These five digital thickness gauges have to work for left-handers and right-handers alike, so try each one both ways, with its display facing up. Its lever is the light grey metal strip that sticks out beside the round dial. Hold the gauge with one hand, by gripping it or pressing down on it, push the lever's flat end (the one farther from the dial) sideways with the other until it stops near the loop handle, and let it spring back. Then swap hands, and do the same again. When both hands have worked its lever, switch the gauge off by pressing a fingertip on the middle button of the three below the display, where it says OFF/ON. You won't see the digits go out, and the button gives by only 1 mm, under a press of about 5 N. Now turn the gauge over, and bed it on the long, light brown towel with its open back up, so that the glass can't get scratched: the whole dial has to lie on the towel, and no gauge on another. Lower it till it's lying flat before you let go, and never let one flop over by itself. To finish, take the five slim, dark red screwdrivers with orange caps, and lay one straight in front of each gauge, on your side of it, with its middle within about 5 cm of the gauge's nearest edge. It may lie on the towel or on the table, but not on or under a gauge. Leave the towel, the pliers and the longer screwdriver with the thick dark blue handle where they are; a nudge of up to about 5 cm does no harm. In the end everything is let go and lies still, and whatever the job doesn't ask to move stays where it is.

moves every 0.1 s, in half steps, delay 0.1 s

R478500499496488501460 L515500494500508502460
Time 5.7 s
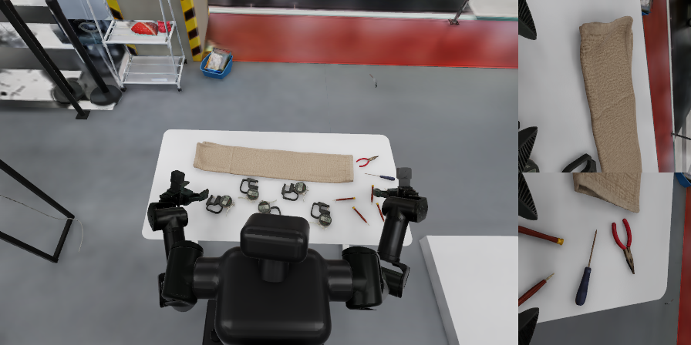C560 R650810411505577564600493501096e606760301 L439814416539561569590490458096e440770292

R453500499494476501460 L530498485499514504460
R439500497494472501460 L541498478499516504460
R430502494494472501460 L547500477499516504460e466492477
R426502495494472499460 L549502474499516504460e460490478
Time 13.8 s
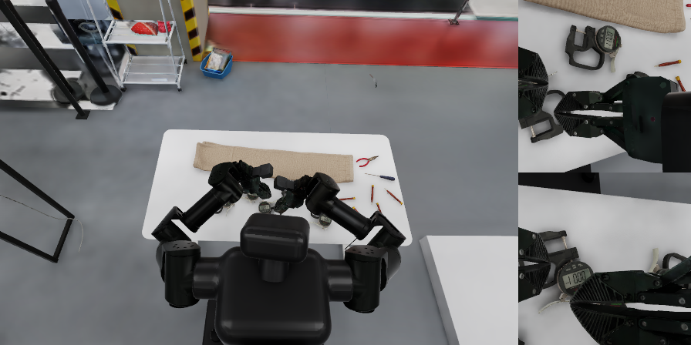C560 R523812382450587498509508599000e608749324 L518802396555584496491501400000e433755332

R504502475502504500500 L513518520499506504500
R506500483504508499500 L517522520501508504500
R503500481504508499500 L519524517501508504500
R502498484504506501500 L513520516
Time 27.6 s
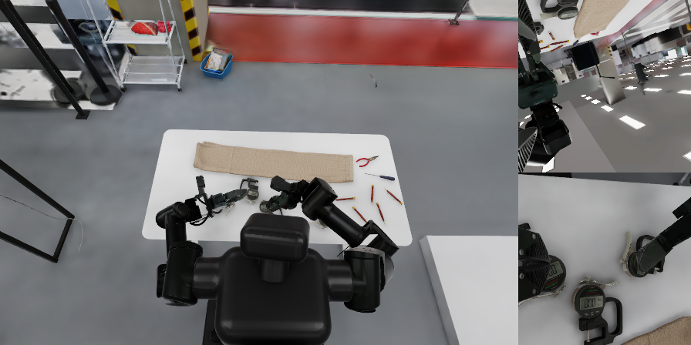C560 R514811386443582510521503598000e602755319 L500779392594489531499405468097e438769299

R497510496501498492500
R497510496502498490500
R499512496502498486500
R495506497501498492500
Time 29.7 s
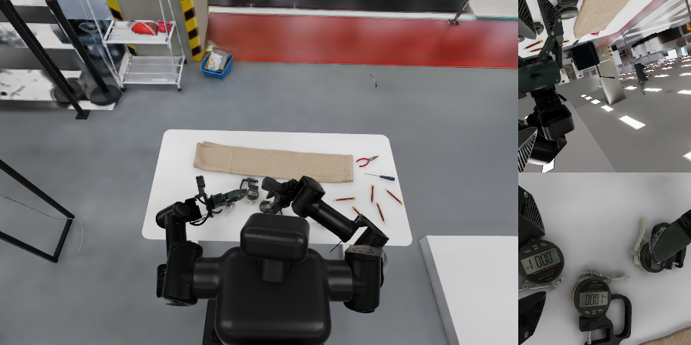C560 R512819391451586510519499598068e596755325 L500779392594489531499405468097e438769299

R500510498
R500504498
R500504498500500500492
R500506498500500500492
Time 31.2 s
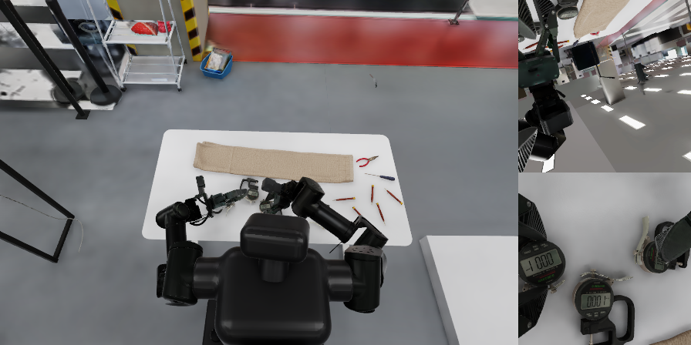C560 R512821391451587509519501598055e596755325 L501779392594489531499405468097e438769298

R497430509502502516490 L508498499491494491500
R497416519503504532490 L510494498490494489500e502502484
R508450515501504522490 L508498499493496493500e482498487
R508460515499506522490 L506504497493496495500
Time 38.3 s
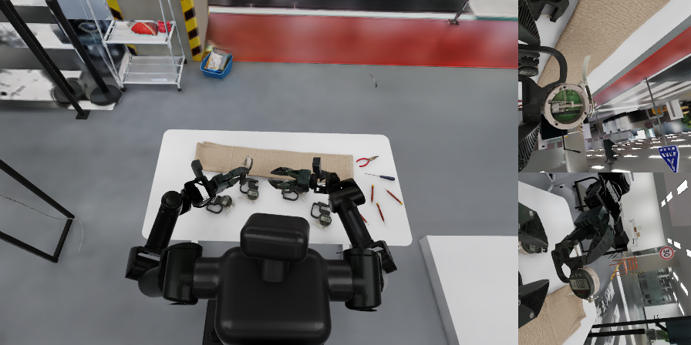C560 R514780408404518521524517596035e600760311 L492787417577532555540409497085e415758306

R475528512509498478470 L446526545504502540490
R475530512507498479484 L448526544504502540490
R475530512509498476500 L446524547504500542490
R474530512509498478500 L446524545502500542490
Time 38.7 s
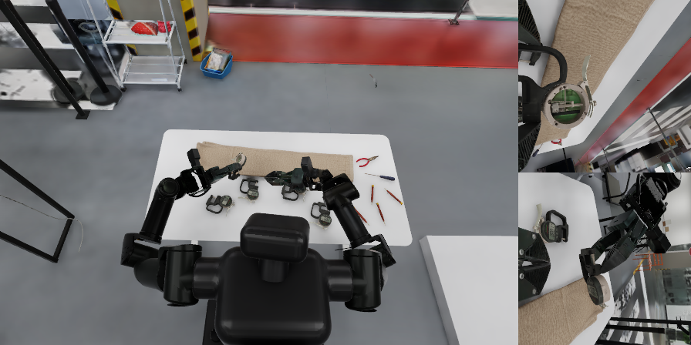C560 R511787410408533522526507596000e599759315 L481793426565552554565424494085e412752315

R471528510507498479500 L448524544502502540490
R473530510507500479500 L446524547504502540490
R473528510509498478500 L444524547504500540490
R471530510509498478500 L444524545504500540490
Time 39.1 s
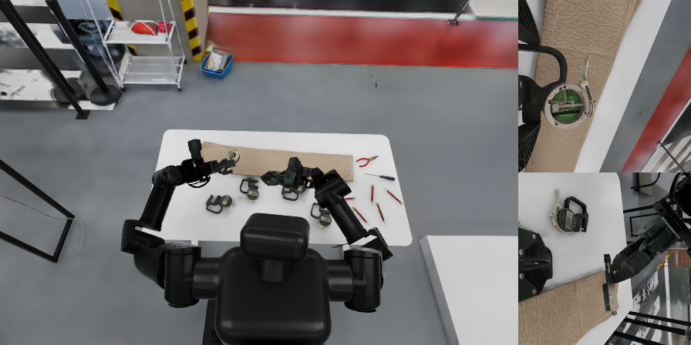C560 R507794413415547524526498597000e597758319 L470799435548568555584447492085e413747325

R472528512509498478500 L448524544504500540490
R473530510507498479500 L450526544502502540490e525484543
R474530512507498479500 L448526544502502540490
R474532512507498477500 L448522546504500540490
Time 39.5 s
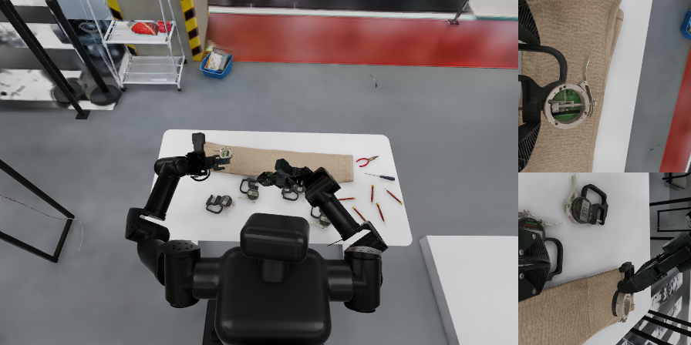C560 R503801416424559527524488596000e594757324 L459805443527579556596474491085e416743333

R473530510507500479500 L450524542504500538490
R473524510507498483500 L459526535503502534490
R481518505504498487500 L470520527502500524490
R485516506504500487500 L482522517500500516490
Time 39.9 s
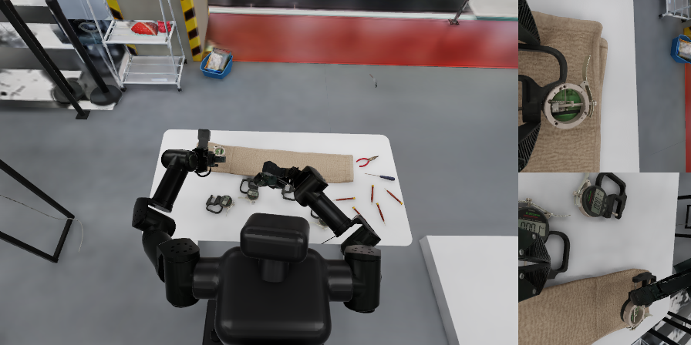C560 R499807418433568529522480596000e589756328 L450810451507582557599499490085e421740340

R485514506506500487500 L488526512502500512490
R483512505504498487500 L491526507502500510490
R486510504503498491500 L493520505501500508490
R490504503 L495514505
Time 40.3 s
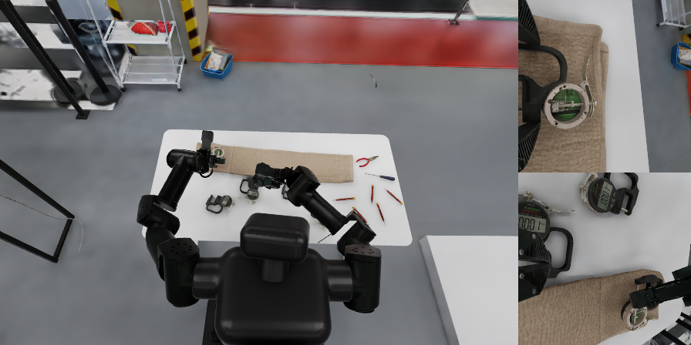C560 R497810419439573531520476595000e586755331 L448815452501582557599507489085e424740342

R496502501502500498500 L495514505
R496500501 L496514503
R494498499 L496514501
R494498499502500498500e504490512 L496516501
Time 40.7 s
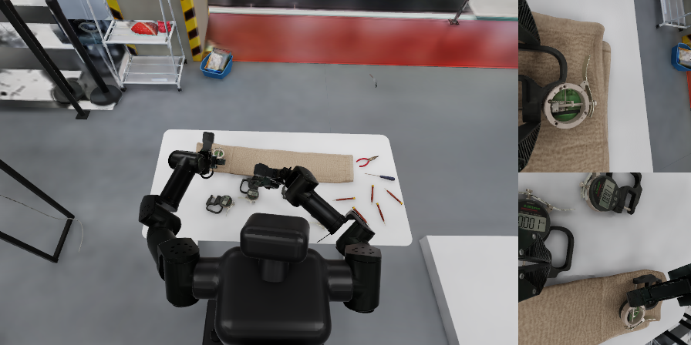C560 R497811419440574532519475595000e585755331 L448818453500582558599508489085e425740342

R494498501e504488514 L496514501
L493512497
L493510495
L493508495
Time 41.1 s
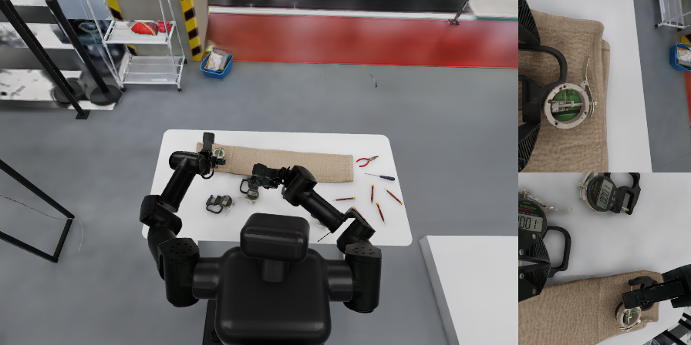C560 R496810419441574532519474595000e586754332 L448818454500581558599507489085e426741342

L493508495
L495508495
L495508495
L495508495
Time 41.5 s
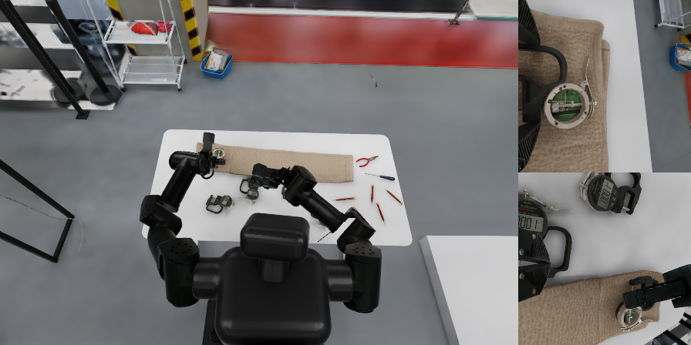C560 R496811419441574532519474595000e586754333 L448819454500581558599507489085e426741342

L495506495
L495506497
L495506497
L495506497
L495504497
L495504497
L495504497
L495504497
L495504497
L495504497
L495504497
L495504497
L495504497498500500514
L495504497498500500510
L496504499500500502508
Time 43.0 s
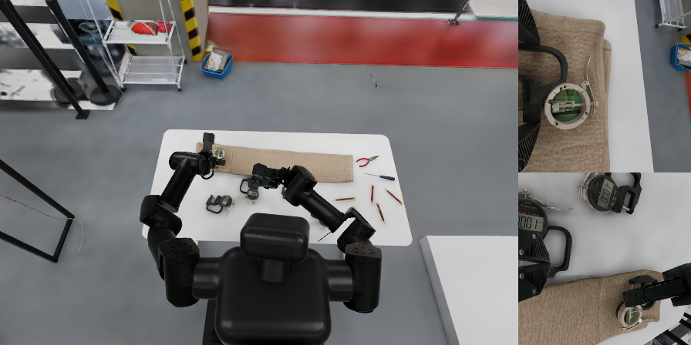C560 R496811419441574532519474595000e586754333 L447820453500582558599508489088e426741342

L505490507
L507490505
L503494504
L501496504
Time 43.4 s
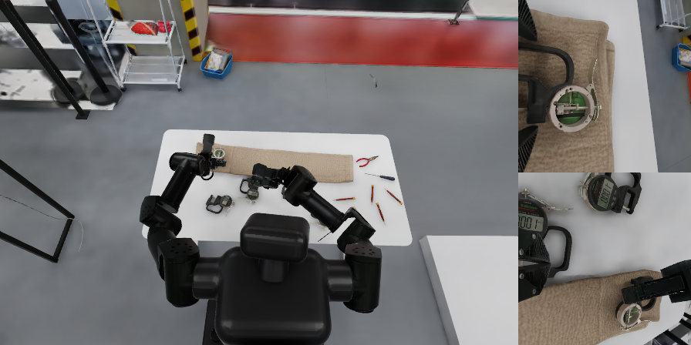C560 R496811419441574532519474595000e586754333 L447820453499582558599509489094e425741342

L503498504
L502474502
L502452500
L514446484504514499500
L529452463506528501500
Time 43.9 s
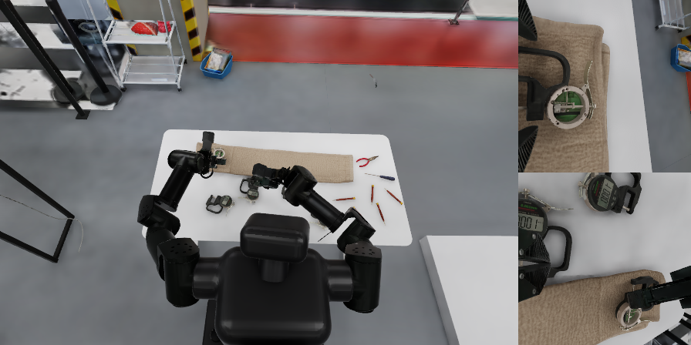C560 R496811419441574532519474595000e586754333 L448814452500581558599508488094e423740341

L523478462503522504500
R500500498 L528498457503520504500
R500500498 L538504444505526503500
R498500498e505492507 L537508440503526504500
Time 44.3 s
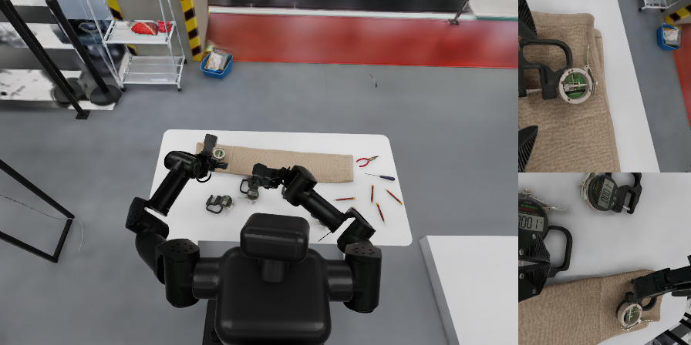C560 R496811420441574532519474595000e586754333 L453809445509579561595511472094e415739335

Re505490509 L539508439503526504460
L541504439505528503460
L537508440505528503460
L537506440505528503460e474502463
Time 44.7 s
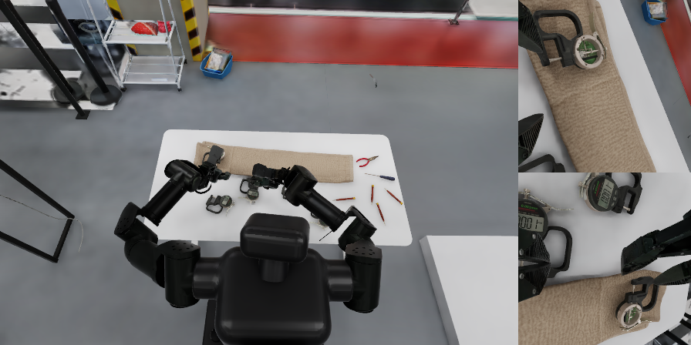C560 R496811419441574532519474595000e587753333 L461809433519577560588514455065e408739328

L539506435505528503460e476500463
L539506439502526502460
L537506440503526504466
L541504437505528503480
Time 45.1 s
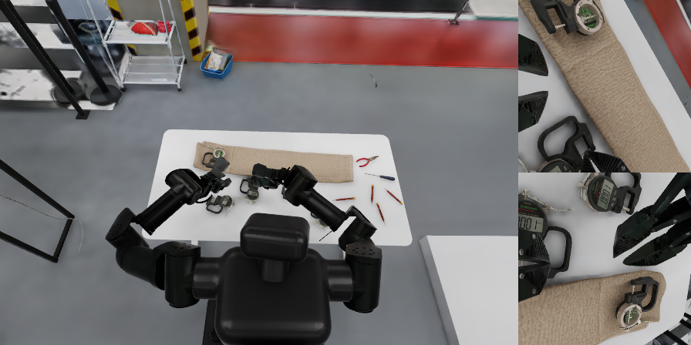C560 R496811419441574532519474595000e587753334 L469809422529576558577517439014e402738321

L539506437505526503494
L536506442505524503500
L534506446502524502500
Re505492507 L527506453502520502500
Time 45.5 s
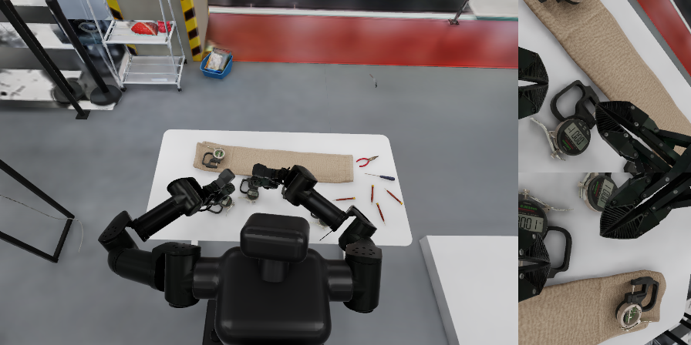C560 R496811419441574532519474595000e587752334 L476810410538574555565521427000e398735317

Re505490509 L521504462502516502500
L516504471500510502500
L513504478500510502500
L513504480502512502500
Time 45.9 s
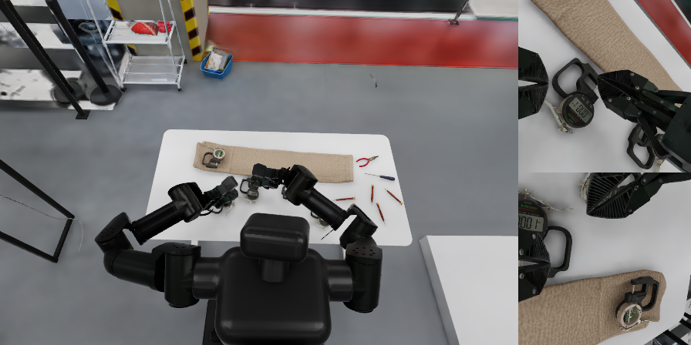C560 R496811419441574533519474595000e588752334 L480810404542574552557523421000e396734316

L511502482502510502500
L510502484500508500500
L510500484500508500500
L508500487502510502500
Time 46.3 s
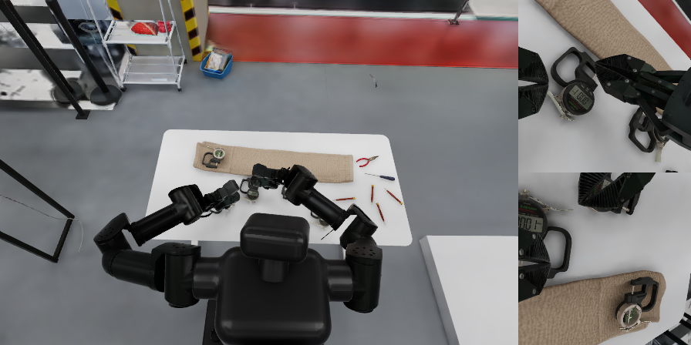C560 R496811419441574532519474595000e588752335 L482810401545574550551524418000e396733315

L510500486502510502500
L505502491
L503500495
hold
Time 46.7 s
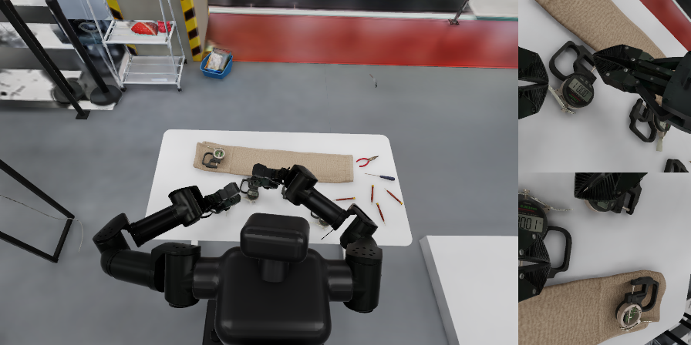C560 R496811419441574532519474595000e588751335 L483810399547574548547525416000e395732315

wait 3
R500518500 L502512498
R500536500 L502522498
R502548498 L502540498
R497548496 L502552498
